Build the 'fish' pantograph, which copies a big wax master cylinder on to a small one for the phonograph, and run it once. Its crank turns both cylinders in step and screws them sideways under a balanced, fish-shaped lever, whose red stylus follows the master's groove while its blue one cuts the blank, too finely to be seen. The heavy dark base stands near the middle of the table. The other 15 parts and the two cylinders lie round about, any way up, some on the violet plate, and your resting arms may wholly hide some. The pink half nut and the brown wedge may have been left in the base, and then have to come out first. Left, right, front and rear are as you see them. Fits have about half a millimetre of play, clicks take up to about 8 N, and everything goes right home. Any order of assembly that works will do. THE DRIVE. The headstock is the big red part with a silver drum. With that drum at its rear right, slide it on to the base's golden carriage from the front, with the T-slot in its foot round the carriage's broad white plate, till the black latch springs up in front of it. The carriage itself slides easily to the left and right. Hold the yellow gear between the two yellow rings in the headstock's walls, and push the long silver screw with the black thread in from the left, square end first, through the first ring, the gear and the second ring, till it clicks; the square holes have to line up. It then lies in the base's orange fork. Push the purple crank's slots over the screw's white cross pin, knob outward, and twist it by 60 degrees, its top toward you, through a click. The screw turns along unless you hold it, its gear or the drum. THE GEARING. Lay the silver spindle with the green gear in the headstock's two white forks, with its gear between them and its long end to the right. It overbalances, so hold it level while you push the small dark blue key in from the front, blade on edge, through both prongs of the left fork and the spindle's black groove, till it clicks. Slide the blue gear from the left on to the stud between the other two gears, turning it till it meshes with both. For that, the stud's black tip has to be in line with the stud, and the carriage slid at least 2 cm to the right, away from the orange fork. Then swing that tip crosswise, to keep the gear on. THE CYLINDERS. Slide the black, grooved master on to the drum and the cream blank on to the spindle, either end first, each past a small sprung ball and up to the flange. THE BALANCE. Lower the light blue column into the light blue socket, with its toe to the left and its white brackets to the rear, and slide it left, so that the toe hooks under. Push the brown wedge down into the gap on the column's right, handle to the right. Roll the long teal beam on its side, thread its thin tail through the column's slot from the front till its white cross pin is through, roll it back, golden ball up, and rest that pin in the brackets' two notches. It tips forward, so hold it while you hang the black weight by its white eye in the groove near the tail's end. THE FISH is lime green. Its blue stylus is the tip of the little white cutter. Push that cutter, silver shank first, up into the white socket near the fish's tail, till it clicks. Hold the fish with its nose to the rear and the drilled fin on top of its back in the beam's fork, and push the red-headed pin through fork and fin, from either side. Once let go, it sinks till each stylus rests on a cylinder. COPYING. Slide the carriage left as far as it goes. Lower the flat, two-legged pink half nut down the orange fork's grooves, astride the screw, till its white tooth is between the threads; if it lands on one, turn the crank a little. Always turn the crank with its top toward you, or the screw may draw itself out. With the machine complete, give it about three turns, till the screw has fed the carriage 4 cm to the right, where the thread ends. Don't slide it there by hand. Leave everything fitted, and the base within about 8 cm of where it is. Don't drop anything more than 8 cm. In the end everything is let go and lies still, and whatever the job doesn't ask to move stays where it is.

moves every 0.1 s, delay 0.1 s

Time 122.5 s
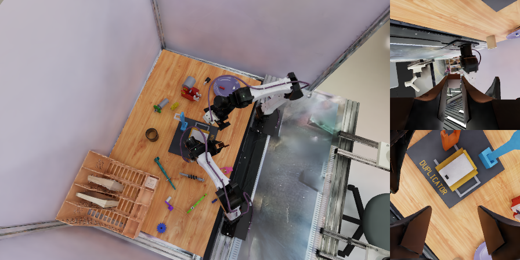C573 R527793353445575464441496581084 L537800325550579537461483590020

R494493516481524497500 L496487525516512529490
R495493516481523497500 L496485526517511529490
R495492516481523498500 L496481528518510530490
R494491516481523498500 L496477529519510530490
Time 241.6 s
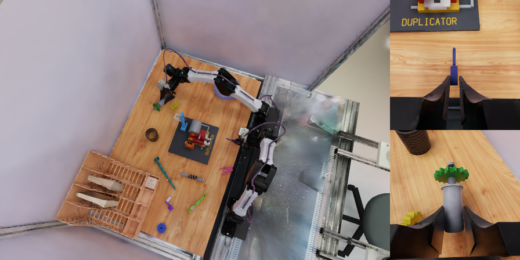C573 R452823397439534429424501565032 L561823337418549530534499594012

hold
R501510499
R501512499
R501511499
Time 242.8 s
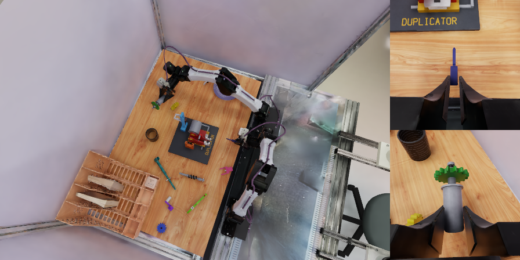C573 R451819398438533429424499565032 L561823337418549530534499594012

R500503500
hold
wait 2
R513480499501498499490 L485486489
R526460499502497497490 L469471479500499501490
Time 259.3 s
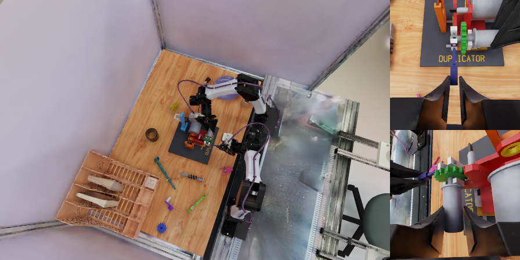C573 R525813346502539408427564525032 L537810325416548528532501595012

L499500500
L498500500
L497500501
L497500501499499500490
L498500501
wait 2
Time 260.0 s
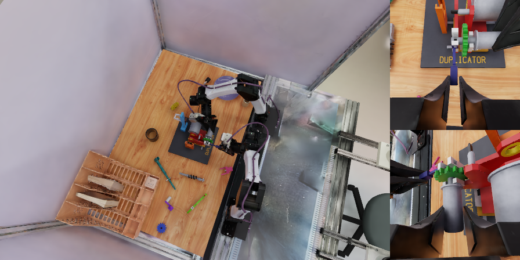C573 R525813346502539408427564525032 L536810325416548527531501595012

hold
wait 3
L501499502
L501499503
L501500503
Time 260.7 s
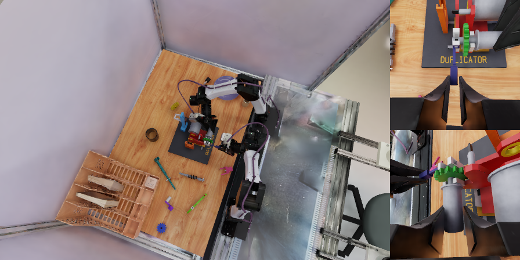C573 R525813346502539408427564525032 L535809324416548526531502595012

L501502502
L501503501
L500502501
L500500501
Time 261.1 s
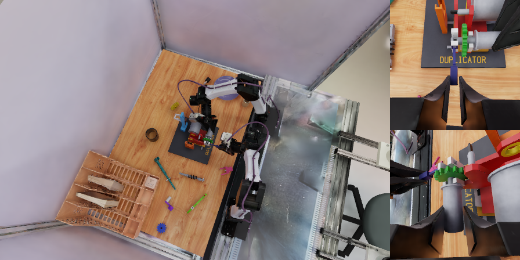C573 R525813346502539408427564525032 L536810325416548526531503595012

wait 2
L499499501
L497500502502500501490
L497499502
L497500502
L497500500
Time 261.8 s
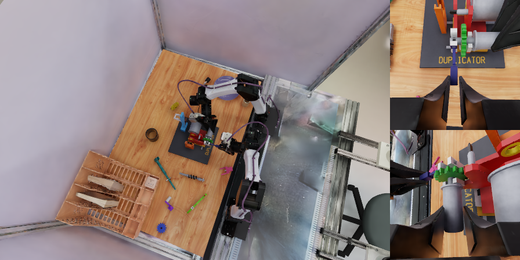C573 R525813346502539408427564525032 L535810325416548527531501595012

L497500499
L497500499
L497500498
L497500498
L497500498
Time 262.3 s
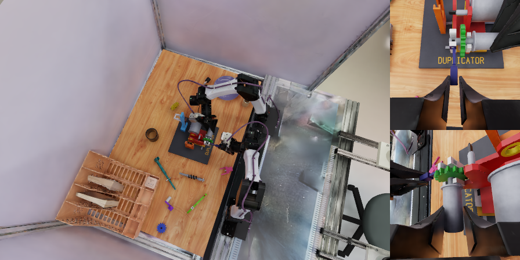C573 R525813346502539408427564525032 L535810326416548527531501595012

L498500499
L498499499
L498499499
L499499499
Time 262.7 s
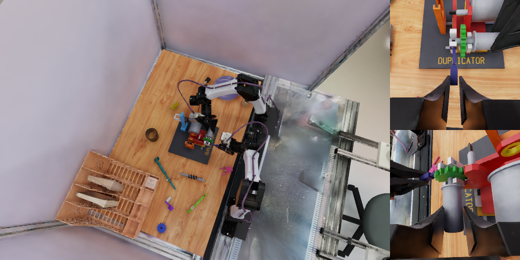C573 R525813346502539408427564525032 L535810326416547527531501595012

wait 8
L497499499498500501490
L495497500496500501490
L495497500496500501490
L493498502496500501490
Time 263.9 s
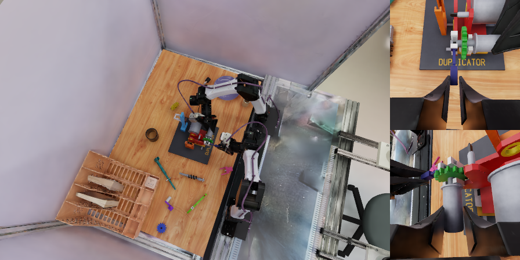C573 R525813346502539408427564525032 L534810326416547527531501595012

L491497504496500501490
L491497505496500501490
L493498504499500500490
L494499503501500499490
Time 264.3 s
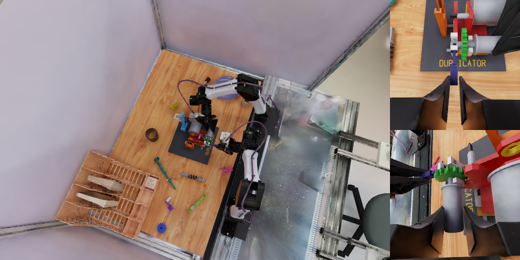C573 R525813346502539408427564525032 L533810326416547526531502595012

L495499502
L497499501
L498499500
hold
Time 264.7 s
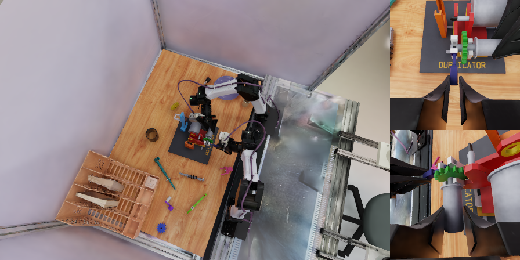C573 R525813346502539408427564525032 L532810326416547526531501595012

hold
hold
hold
hold
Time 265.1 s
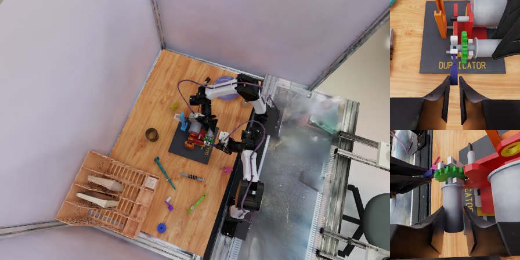C573 R525813346502539408427564525032 L532810326416547527531502595012

hold
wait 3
L497499501499500501490
L494498501497500502490
L492498503497500502490
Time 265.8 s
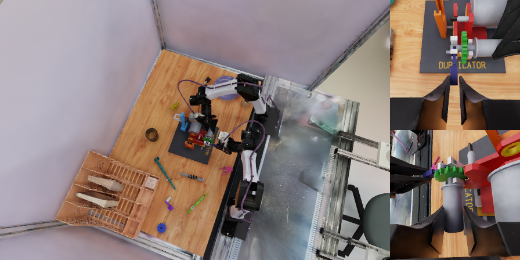C573 R525813346502539408427564525032 L532810326416548527532502595012

L490498504497500502490
L490498504498499502490
L490499504501498501490
L490500504505497500490
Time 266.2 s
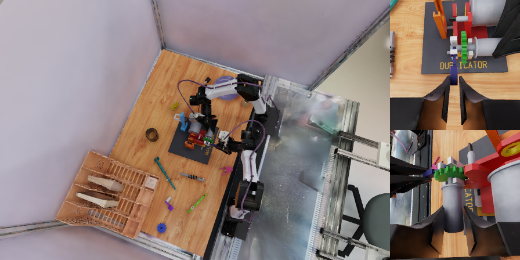C573 R525813346502539408427564525032 L532810326416548527534505594012

L490500504505497500490
L490500504505497500490
L490500504503497501490
L490500504503497502490
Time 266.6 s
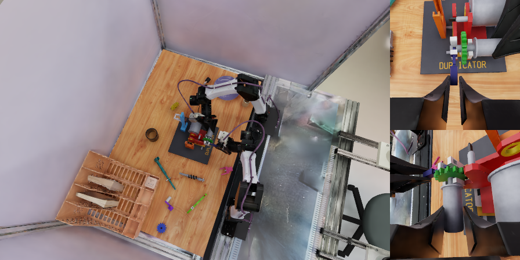C573 R525813346502539408427564525032 L532810326417548528534503594012

L491500504503497502490
L491500504503497502490
L490500504503497502490
L491500504503497502490
L491500504503497502490
L491500504503497502490
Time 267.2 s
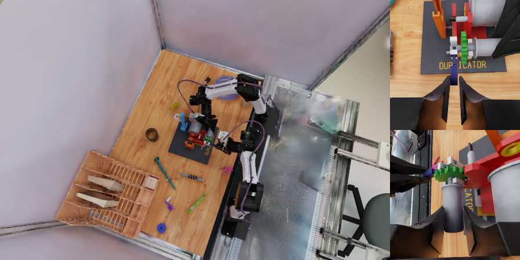C573 R525813346502539408427564525032 L532810326417548529534503594012

L491500504503497502490
L491500504503497502490
L490500504503497502490
L490500504503497502490
L491500504503497502490
L491500504503496502490
L491500504503496502490
L492499503500496503490
L493497502498496504490
L491497504497496504490
L489497506497496504490
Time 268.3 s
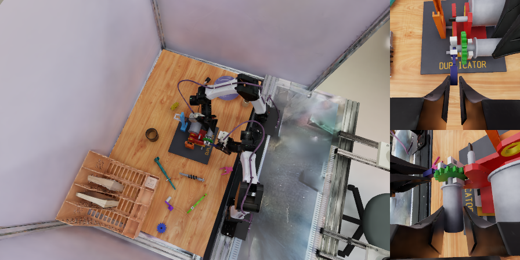C573 R525813346502539408427564525032 L532810326417549528534504594012

L488498506497496504490
L489499506501496503490
L488499506504496503490
L488500506507496502490
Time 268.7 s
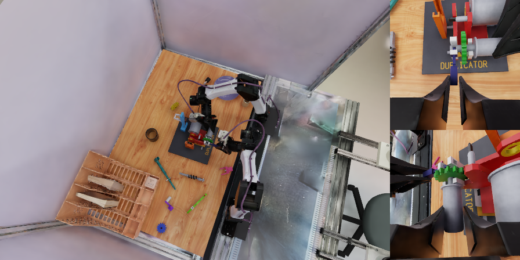C573 R525813346502539408427564525032 L532809326417549527534506594012

L487501505510496501490
L487500504508496502490
L488498504504496502490
L496498500499499503490
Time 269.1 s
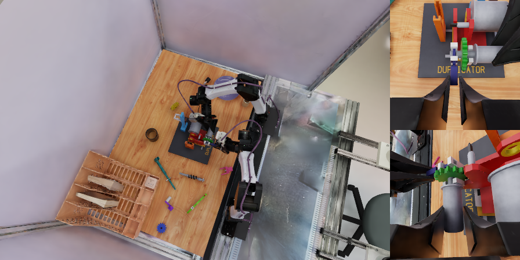C573 R525813346502539408427564525032 L529810327417547528531499595012

L500498499497500503490
L500498499497500503490
L500498499497500503490
L500498499497500503490
L500498499497500503490
L500498499497500503490
L500498499498500503490
L500498500498500503490
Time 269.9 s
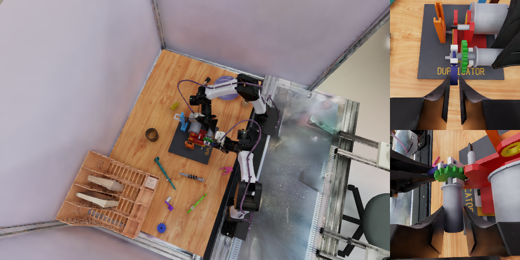C573 R525813346502539408427564525032 L528810328416547527530499595012

L500497499
L499497499
L499497499
L499497499
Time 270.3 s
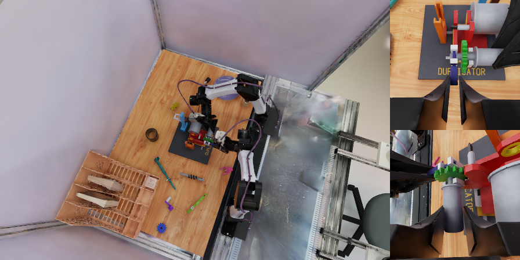C573 R525813346502539408427564525032 L528810328416547527530501595012

L498498499
L499498499
L496497499497500501490
L493495500494500500490
L493495501494500501490
L494495503495499501490
L494496503501499500490
L493496503505498499490
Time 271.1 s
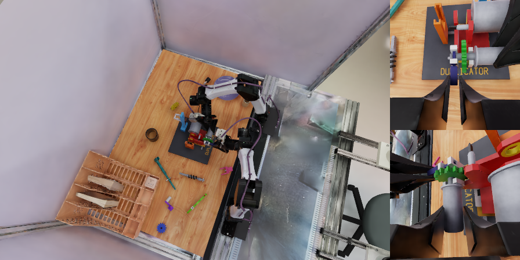C573 R525813346502538408427564525032 L528810328415547524532508594012

L493497501508498498490
L493499500511498497490
L492498499513498497490
L492498498514498496490
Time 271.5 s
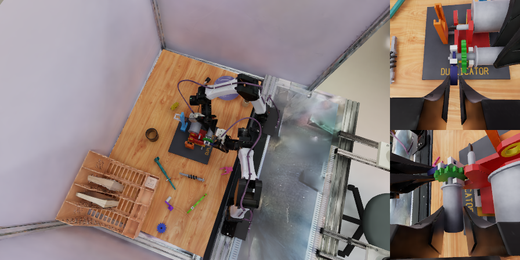C573 R525813346502538408427564525032 L528810328415547525532507595012

L493497498510498497490
L494495498506499497490
L495496499502499498490
L495496500499499499490
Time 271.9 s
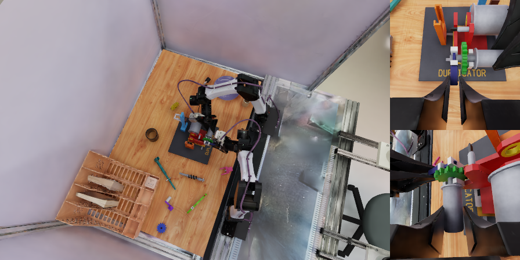C573 R525813346502538408427564525032 L527810328415546527531501595012

L495496500
L495496501
L495496501
L495496501
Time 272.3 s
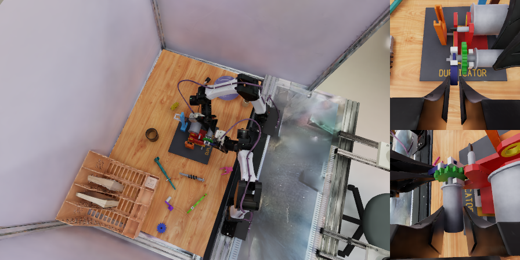C573 R525813346502538408427564525032 L527810328415546527532503595012

L495496501
L495496501
L496496501
L496496501
L496496500
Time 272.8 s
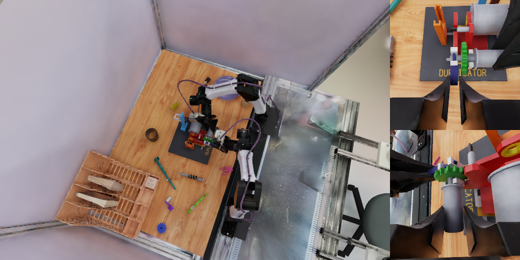C573 R525813346502538408427564525032 L527809328416547527532503595012

L496496500
L497497501
L497497500
L497497500
L497497500
L497497500
L497497500
L497497499
L497497500
L497497499
L499498500
L500500500500500500490
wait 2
L500499500500500500514
L500499500500500500509
L500499500500500500508
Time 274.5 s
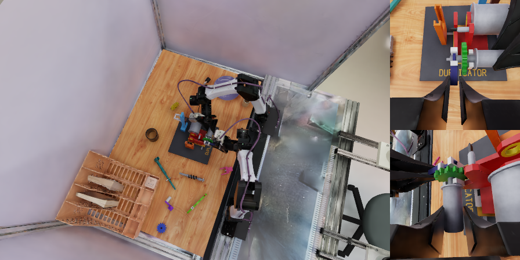C573 R525813346502539408427564525032 L526809328415546525530503595017

L509506501500502497500
L513510500498504497500
L513510500498504497500
L515503499498503497500
L519496497498503496500
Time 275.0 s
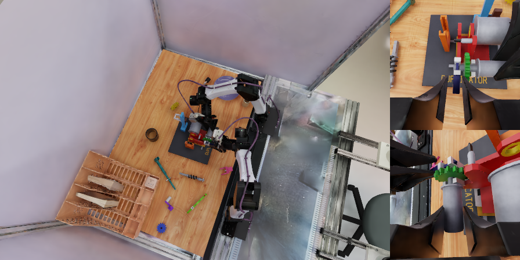C573 R525813346502539408427564525032 L524807328414544524528503596021

L523484495499502496500
L525471496501501496500
L520475497502500497500
L513484499503500497500
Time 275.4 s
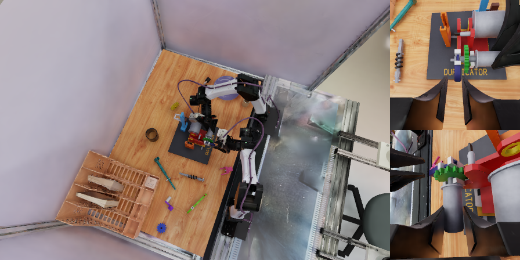C573 R525813346502539408427564525032 L529802326415545525531506595021

L506497498502499497500
L504503501501499497500
L505503503503499496500
L505502505503499496500
